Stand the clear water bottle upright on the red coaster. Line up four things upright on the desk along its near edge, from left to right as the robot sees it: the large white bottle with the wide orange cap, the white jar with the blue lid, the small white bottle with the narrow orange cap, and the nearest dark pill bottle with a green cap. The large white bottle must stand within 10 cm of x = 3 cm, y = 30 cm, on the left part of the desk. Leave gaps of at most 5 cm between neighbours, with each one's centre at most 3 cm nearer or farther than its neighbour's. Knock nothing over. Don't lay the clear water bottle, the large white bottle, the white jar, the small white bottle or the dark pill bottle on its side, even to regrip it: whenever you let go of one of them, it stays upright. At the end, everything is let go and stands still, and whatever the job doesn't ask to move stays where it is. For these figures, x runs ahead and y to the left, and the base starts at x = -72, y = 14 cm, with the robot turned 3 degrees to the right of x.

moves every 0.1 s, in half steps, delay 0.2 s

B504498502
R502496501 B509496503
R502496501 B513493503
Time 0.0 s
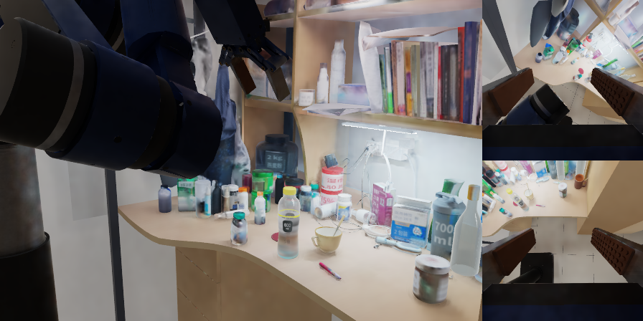C513 R514517414541584535557506418076 L372518607565566539575454453077 E500545

B517491503
B518491503
B518491503
B518491503
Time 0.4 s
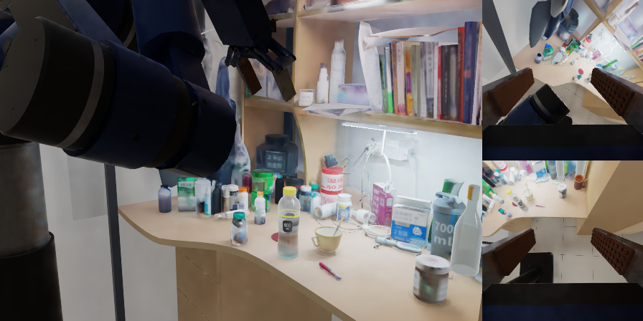C513 R518517415541584535557506418076 L375517607564566539576454454077 E500545

B517491503
B517491503
B517491503
B518491503
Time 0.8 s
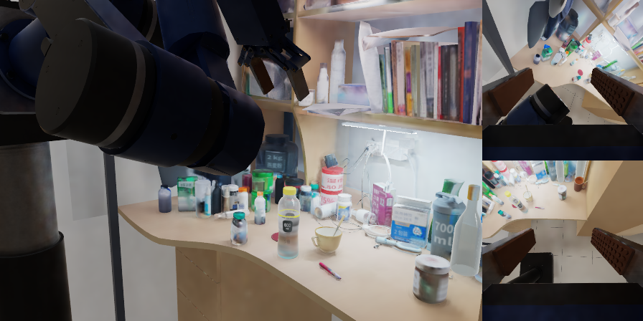C513 R523517417541584536558506419076 L380518608564566540576454454077 E500545

B518491503
B518490503
B518490503
B518490503
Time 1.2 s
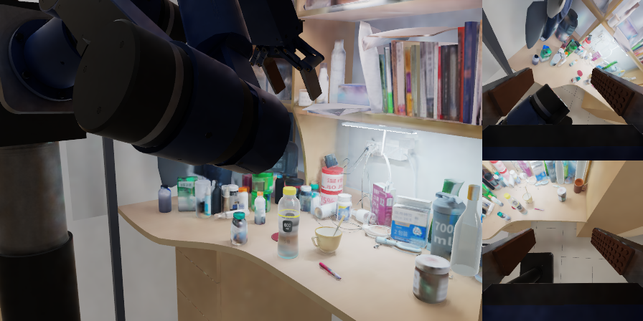C513 R529517419541584536558507419076 L384518609564566540576454454077 E500545

B518491503
B518491503
B517491503
B517491503
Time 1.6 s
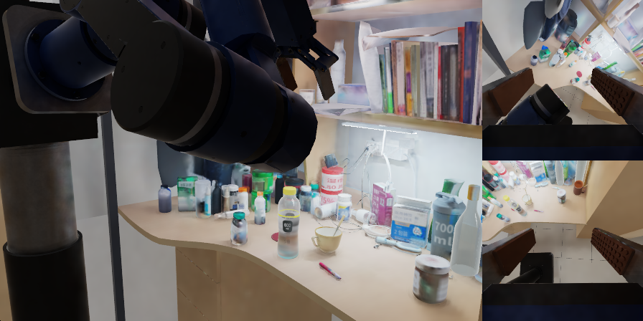C513 R534517420541584536559507419076 L388518610564566540576454455077 E500545

B517491503
B518491503
B518491503
B518491504
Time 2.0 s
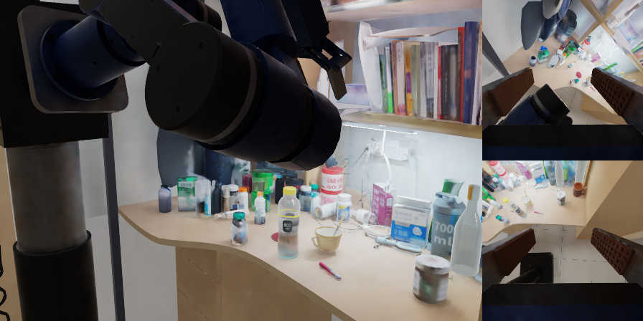C513 R538517422540584536559507420076 L391518611563566541577454455077 E500545

B518491503
B518490503
B517490503
B517490503
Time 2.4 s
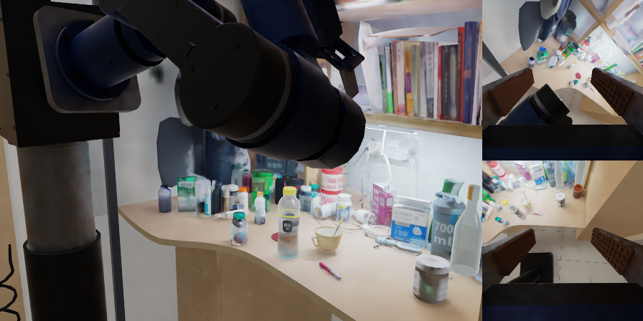C513 R544517424540584537560507420076 L396518612563566541577454456077 E500545

B517491503
B518491503
B518491504
B518491503
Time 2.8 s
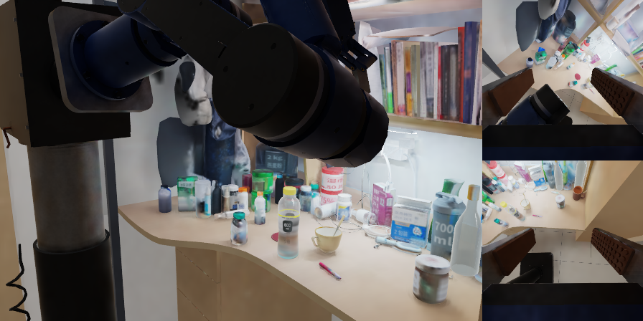C513 R549517425540584537560507420076 L400518612563566542577454456077 E500545

B518491503
B518491503
B517491503
B517491503
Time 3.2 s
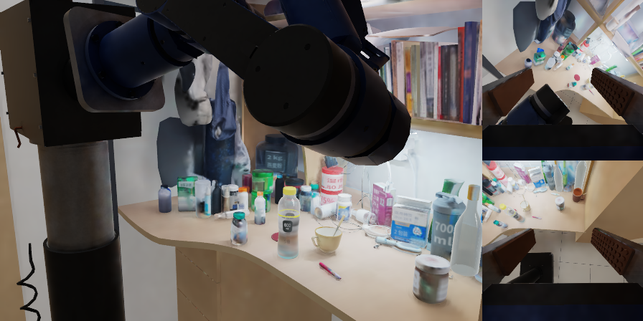C513 R554517427540584537560507421076 L403518613563566542577454457077 E500545

B517490503
B518490504
B518490503
B518491503
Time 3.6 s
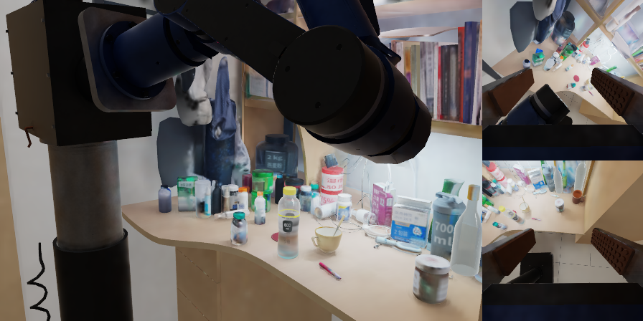C513 R559517429539584537561507421076 L408518614562566542578454457077 E500545

B518491503
B518491503
B518491503
B518491503
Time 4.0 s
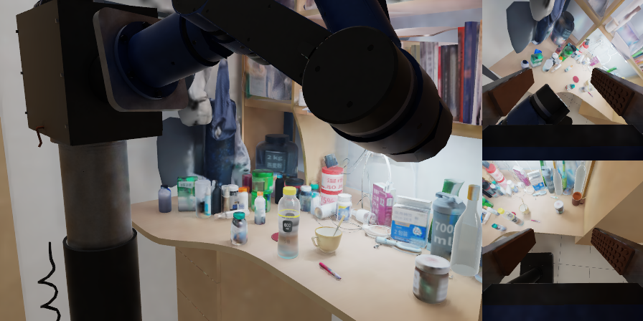C513 R564517431539584538561507421076 L411518615562566543578454458077 E500545

B517491503
B517491503
B517491503
B517490504
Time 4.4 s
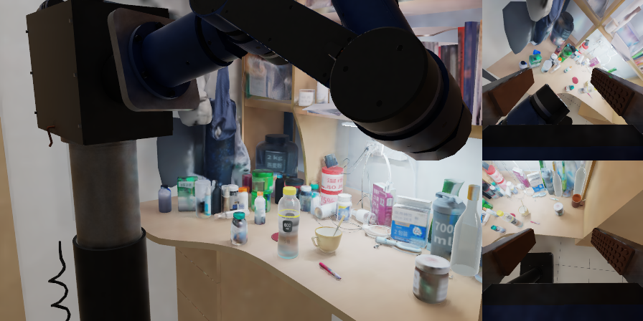C513 R569517432539584538562507422076 L415518616562566543578454458077 E500545

B518490504
B518490503
B518491503
B518491503
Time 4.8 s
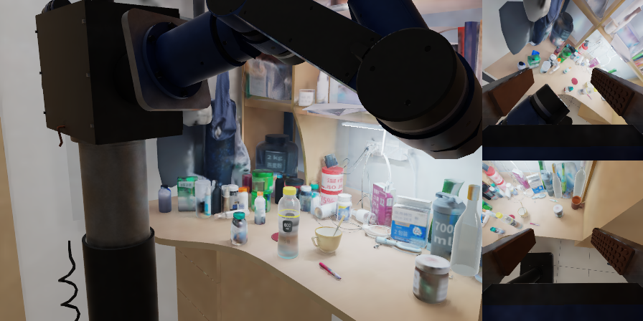C513 R575517435539584538562507422076 L420518617562566543578454459077 E500545

B517491503
B517491503
B517491503
B518491503
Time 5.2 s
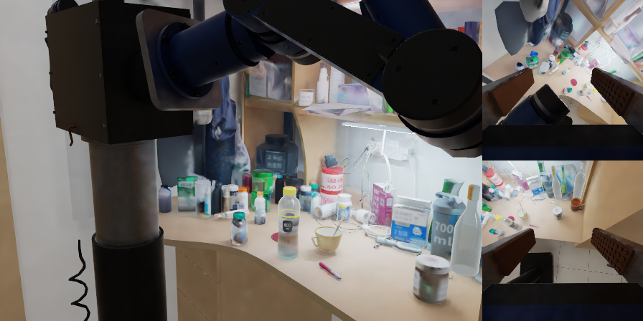C513 R579517436539584538563507422076 L423518618561566544579454459077 E500545

B518491503
B518490503
B518490503
B517490503
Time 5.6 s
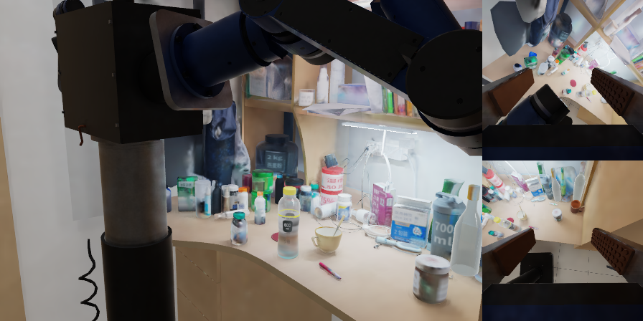C513 R584517438538584539563507423076 L427518619561566544579454459077 E500545

B517491503
B517491503
B518491503
B518491503
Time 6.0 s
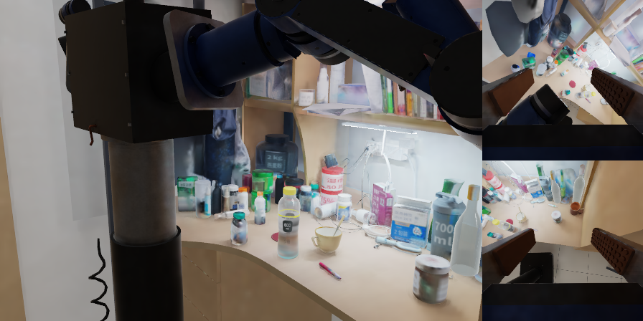C513 R590517440538584539564507423076 L432518620561566544579454460077 E500545

B518491503
B518491504
B518490504
B517490503
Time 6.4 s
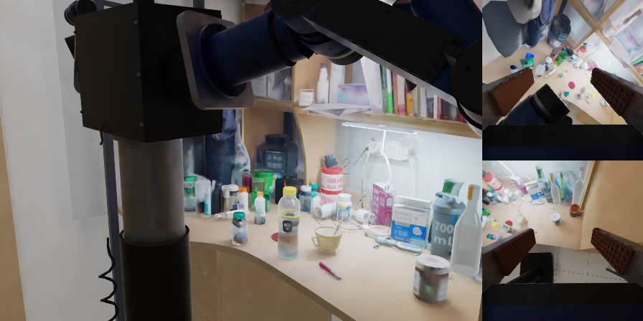C513 R594517442538584539564507424076 L435518621561566545579454460077 E500545

B517490503
B517491503
B518491503
B518491503
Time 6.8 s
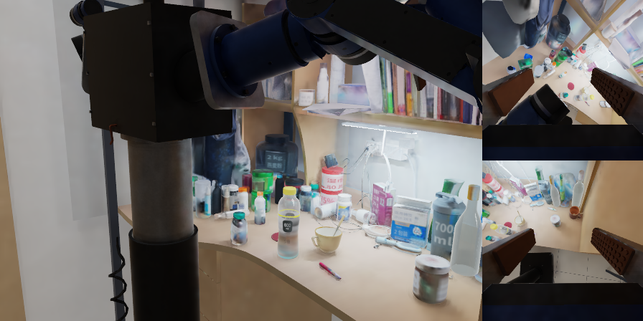C513 R599517444538584539565507424076 L439518622560566545580454461077 E500545

B518491503
B518490503
B517490503
B517490503
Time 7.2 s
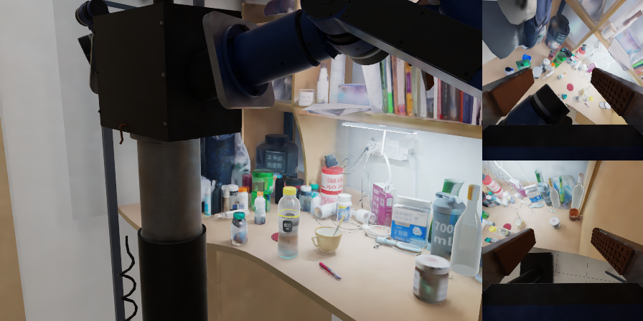C513 R604517447537584539565507424076 L443518624560566546580454461077 E500545

B517491503
B518491503
B513493503
B509495502
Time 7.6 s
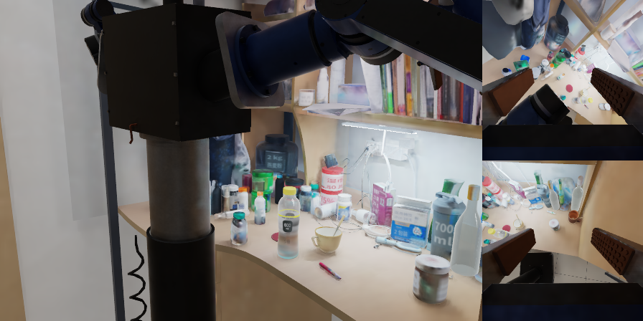C513 R609517449537584540566507425076 L447518625560566546580454462077 E500545

B505497501
hold
hold
hold
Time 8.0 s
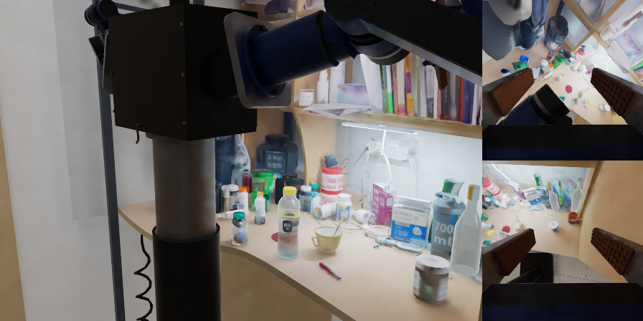C513 R611517450537584540566507425076 L449518625560566546580454462077 E500545

hold
L516500506
L529500513
L534518507497500506500
L541520508499500507500
L554534498498498511500
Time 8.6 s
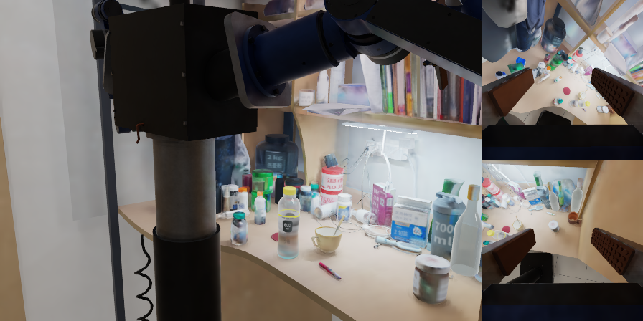C513 R611517450537584540566507425076 L457517628561564547579452462077 E500545

L570540491499498513500
L575556474501500517500
L582564459502500515500
L577560452505502515495
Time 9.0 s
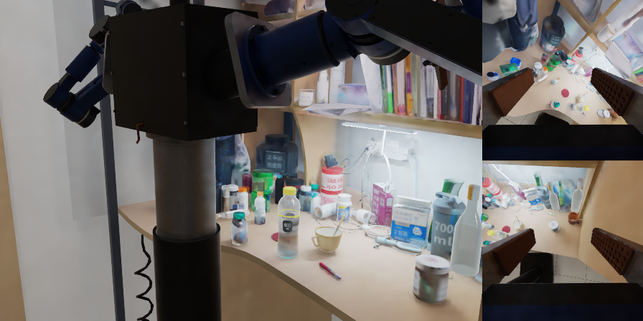C513 R612517450537584540566507425076 L473524625556568548583457465077 E500545

L570556448505504518495
L570554442505504515494
L568556438505504515500
L571562429505504518500
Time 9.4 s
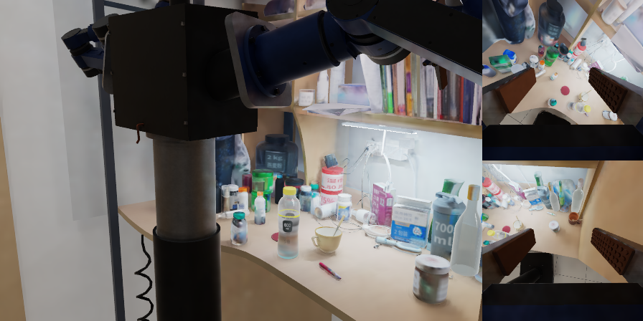C513 R612517450537584540566507425076 L488534616550571550587464466071 E500545

L575568422505502518500
L573572418505502518500
L575576414505502518500
L570576412505500518500
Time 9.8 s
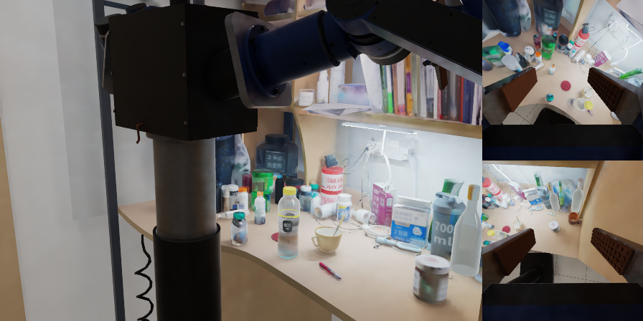C513 R612517450537584540566507425076 L503548601540575553591476466071 E500545

L566576411503500517500
L563576414503500514500
L563576417503498514500
L562578415503498514500
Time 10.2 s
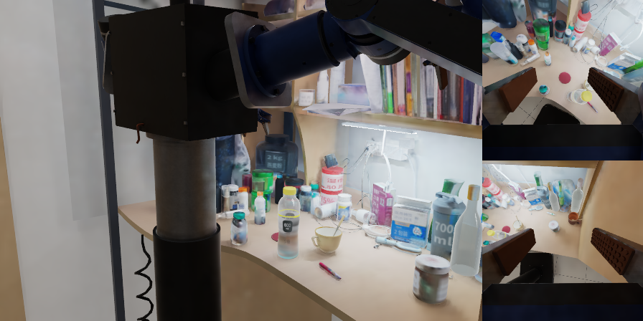C513 R612517450537584540566507425076 L519564583530577556593488466071 E500545

L562580415503500511500
L555578423502500510500
L547572434500500508500
L536558457
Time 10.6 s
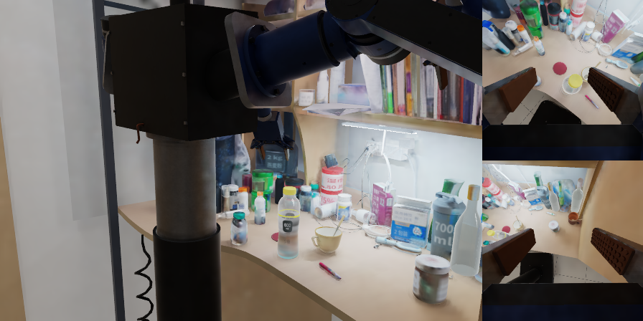C513 R612517450537584540566507425076 L534582565522578558594498467071 E500545

L525544476
L509522490
L500506497
hold
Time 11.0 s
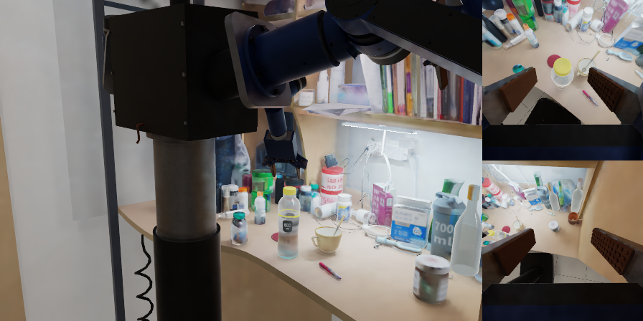C513 R612517450537584540566507425076 L538589561521578558594499467071 E500545

hold
L505514510
L508528521503498500500
L508540529
L510548534
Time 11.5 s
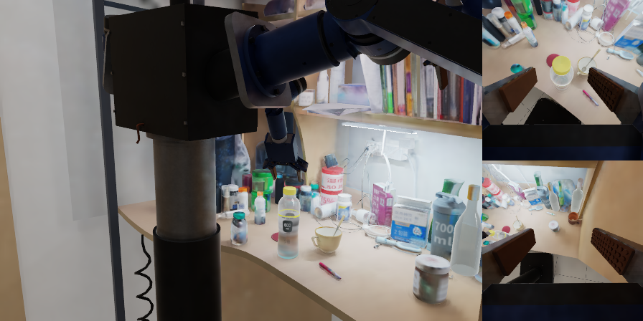C513 R612517450537584540566507425076 L539592563521578559595499468071 E500545

L508540529
L505532524
L504524517499500501483
L503516511499500501483
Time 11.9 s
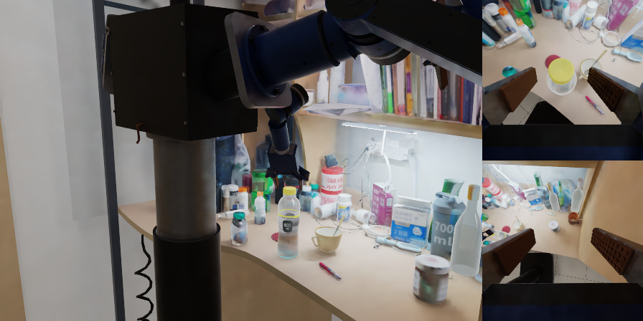C513 R612517450537584540566507425076 L541601569521578559595499468071 E500545

L502504507500500500463
L499496501500500500475
L500496500500500500486
L500500500500500500488
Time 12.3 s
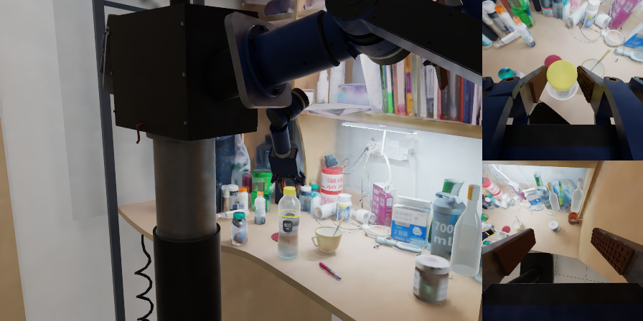C513 R612517450537584540566507425076 L542602571521578559595499467040 E500545

L500500500500500500488
L500500500500500500488
L502484510
L501470520499500499490
L502460551
L505456578
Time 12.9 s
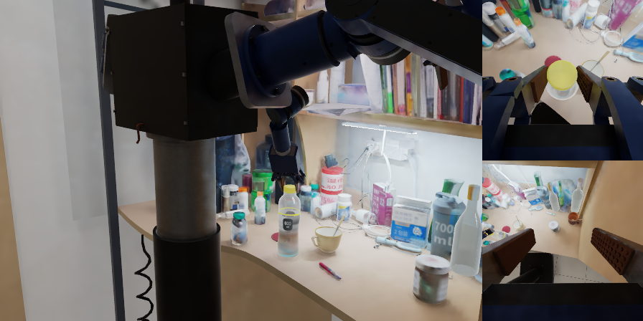C513 R612517450537584540566507425076 L542599572521578559594499467040 E500545

L504472605
L502488622
L497510606
L496528586
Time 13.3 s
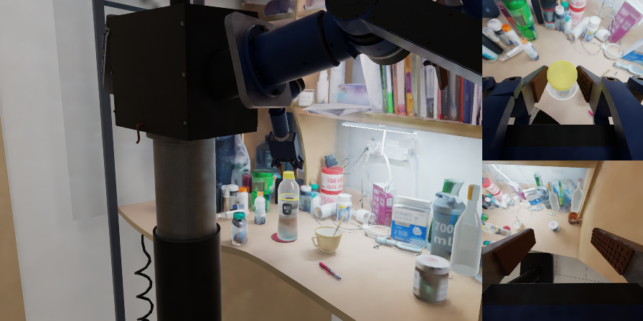C513 R612517450537584540566507425076 L543593593522578558594499467040 E500545

L497530557
L496526534
L497520519
L498516509
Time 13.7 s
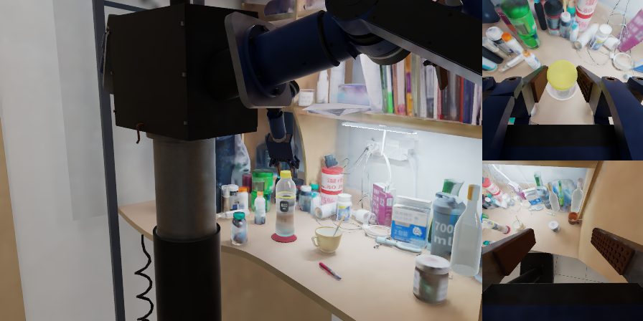C513 R612517450537584540566507425076 L542599606521578558595499467040 E500545

L499508504500500500522
L500502500500500500522
L500500500500500500517
hold
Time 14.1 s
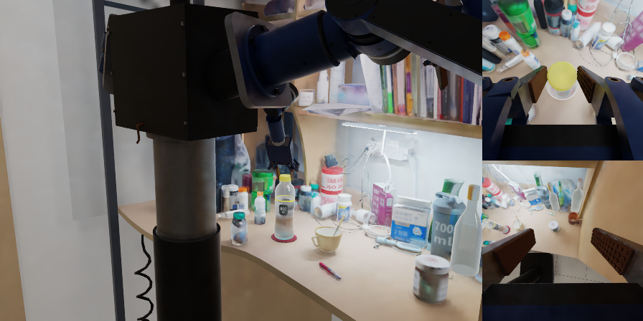C513 R612517450537584540566507425076 L542601608521578559595499468058 E500545

hold
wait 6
L492492485
L483482471
L459490456499500501500
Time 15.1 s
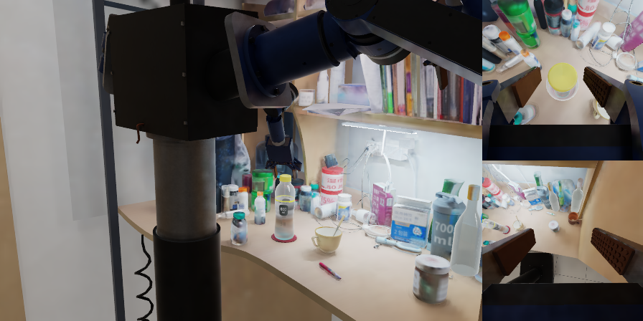C513 R612517450537584540566507425076 L541600607522578559595498467061 E500545

L438502443494500503500
L416520444489502503500
L402534450487502505500
L397546465486500506500
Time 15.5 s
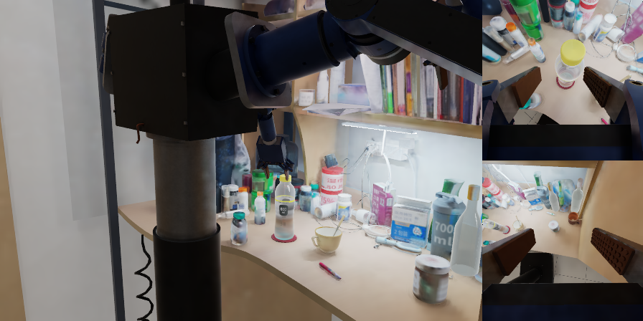C513 R612517450537584540566507425076 L529601595521581555594498467061 E500545

L395552472485500505500
L406552484490498505500
L418552492493500505500
L442544498
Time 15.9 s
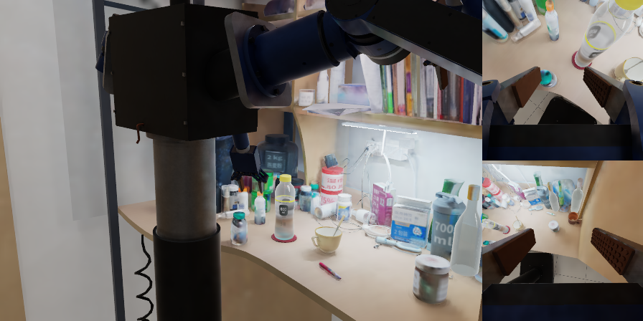C513 R612517450537584540566507425076 L507611589517587547595499468061 E500545

L462536506
L480518501
L494504500
hold
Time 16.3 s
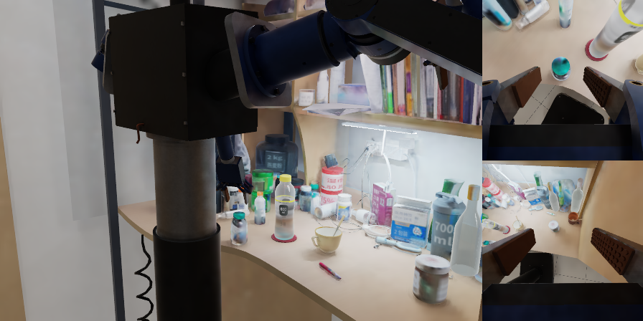C513 R612517450537584540566507425076 L498618589516588545594500467061 E500545

hold
L503514508
L505530515499498499500
L507542522
L507550528
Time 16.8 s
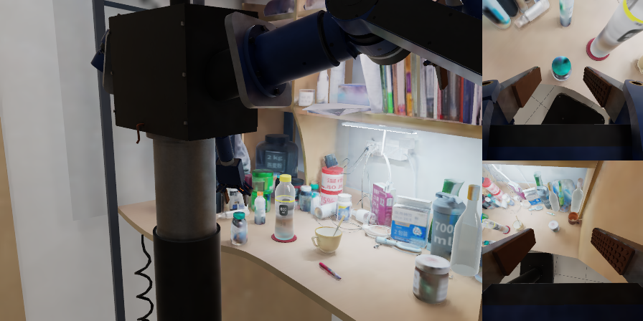C513 R612517450537584540566507425076 L499623591517588545595498468061 E500545

L504544522
L504534517
L503524511499500501493
L500516508499500501493
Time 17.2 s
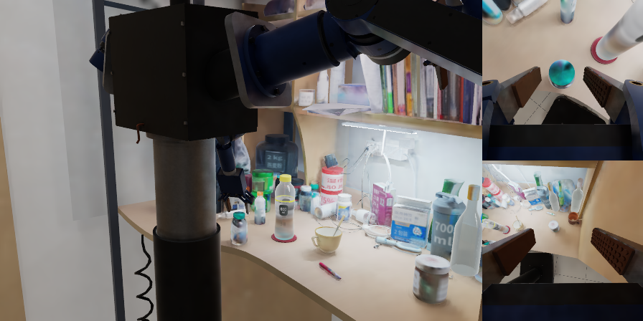C513 R612517450537584540566507425076 L501631596517588545595498468060 E500545

L500504506500500500469
L500496503500500500474
L500496500500500500484
L500498500500500500488
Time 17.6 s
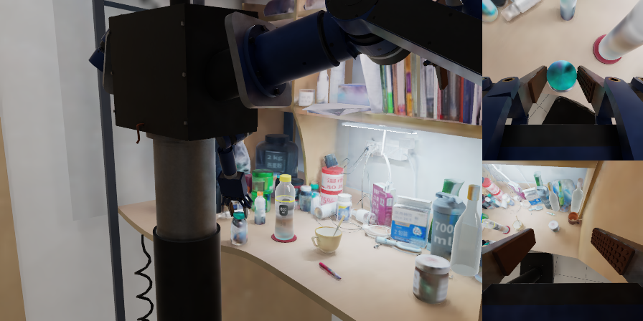C513 R612517450537584540566507425076 L501632596516588545595499468040 E500545

L500500500500500500488
L500500500500500500488
L508486494503500500490
L516470488
L541460470500496500490
L562454456500492500490
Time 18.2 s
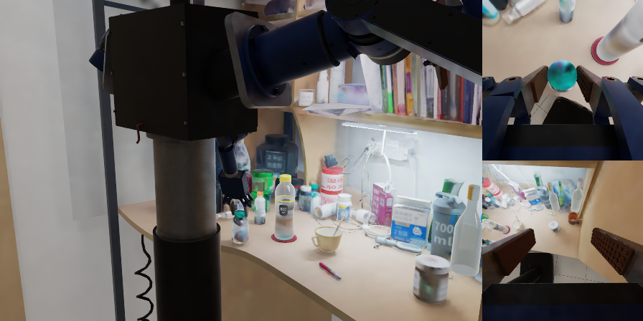C513 R612517450537584540566507425076 L502629595516588545595499468040 E500545

L587462439500486500490
L602474428500480500490
L605494422500478497490
L602512423500478497490
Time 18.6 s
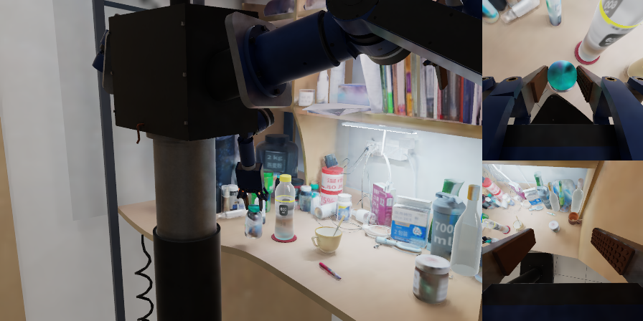C513 R612517450537584540566507425076 L519622583510588547598500479040 E500545

L582526435500486500490
L566534447500490500490
L541532464500494500490
L525526476
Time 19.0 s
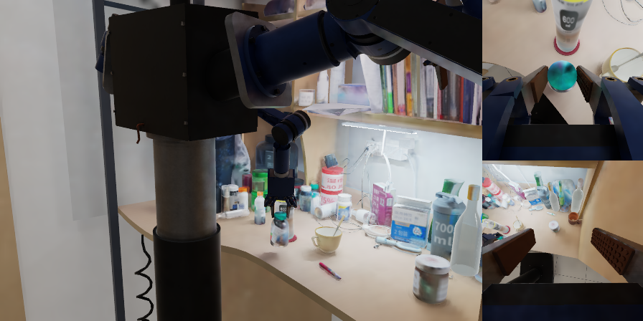C513 R612517450537584540566507425076 L538626571505587548600499493041 E500545

L514520488
L505516494
L501508496500500500522
L500502497500500500522
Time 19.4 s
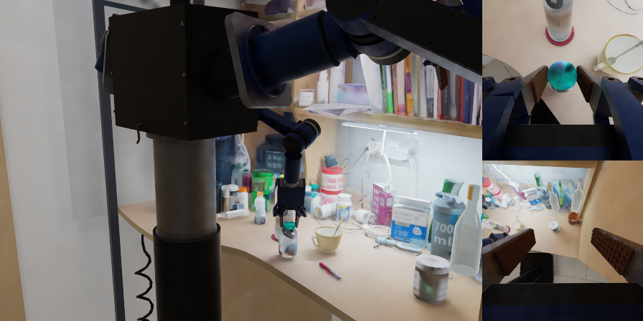C513 R612517450537584540566507425076 L541631567504588548600499493042 E500545

L500500500500500500517
hold
hold
hold
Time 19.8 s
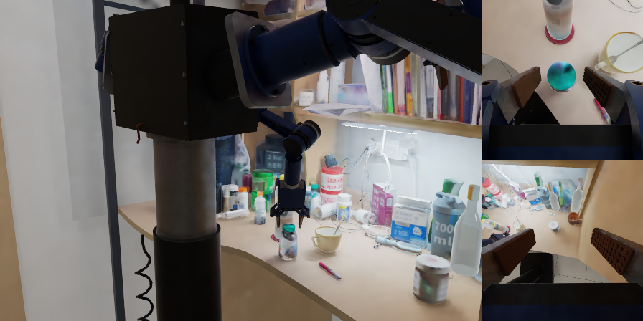C513 R612517450537584540566507425076 L541631567504588548600499493061 E500545

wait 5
L496482496
L490462490
L471452514500498500500
L454448541503498500500
L442456574507498498500
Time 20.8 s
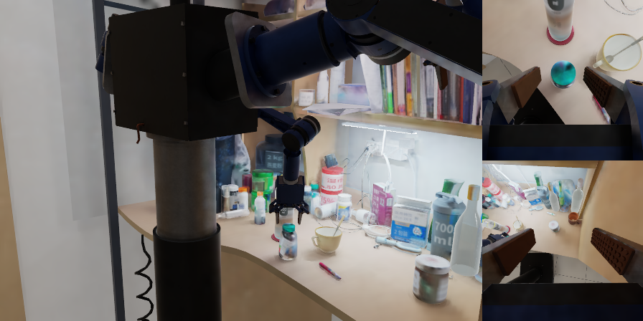C513 R612517450537584540566507425076 L538625566504588548600499493061 E500545

L436468596508496500500
L435478606510494501500
L436484610511494500500
L441490614511494500500
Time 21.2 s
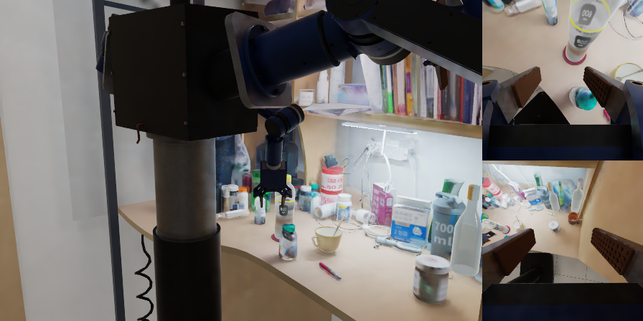C513 R612517450537584540566507425076 L524617585503585553600499496061 E500545

L445492615511494500500
L449496617511494500500
L455498619511494500500
L461500622511494502500
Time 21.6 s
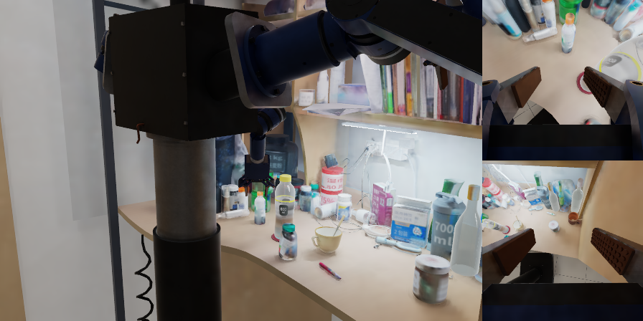C513 R612517450537584540566507425076 L513616610501580561600499500061 E500545

L462502623511494502500
L471504623511494500500
L478506624508494500500
L488508614507496501500
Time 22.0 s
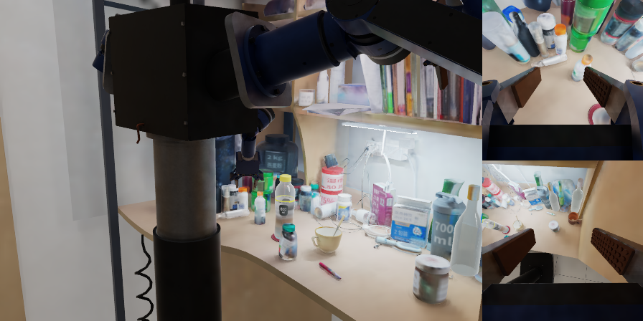C513 R612517450537584540566507425076 L506616636498574567600499504061 E500545

L496508605507496501500
L502510578
L502512554
L501506525
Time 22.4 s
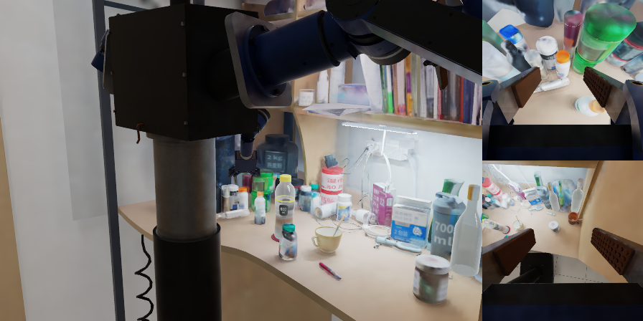C513 R612517450537584540566507425076 L505618659496571570600499506061 E500545

L499500507
hold
hold
L498514511
